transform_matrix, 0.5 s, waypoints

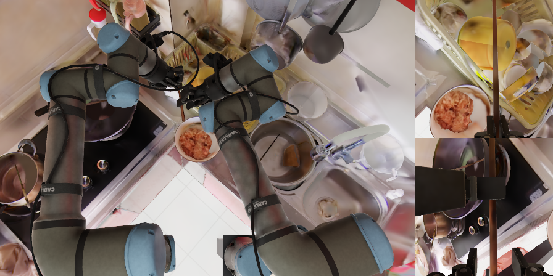R 483 9 350, -13 70 -70, 12 -69 -72, 40. L 553 34 341, 8 -47 -88, 16 -86 48, 7. Camera 103 -34 1216, 30 -4 -95, 2 -100 4
right matrix: 0.985 0.118 -0.127 0.483 0.174 -0.688 0.705 0.009 -0.004 -0.716 -0.698 0.350; gripper: 0.040
left matrix: 0.984 0.156 0.083 0.553 0.176 -0.863 -0.474 0.034 -0.002 0.481 -0.877 0.341; gripper: 0.007

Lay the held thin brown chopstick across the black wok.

right matrix: 0.996 -0.037 -0.083 0.462 0.017 -0.823 0.567 -0.086 -0.089 -0.567 -0.819 0.326; gripper: 0.031
left matrix: 0.950 0.291 0.112 0.546 0.310 -0.843 -0.439 0.093 -0.033 0.452 -0.891 0.329; gripper: 0.000
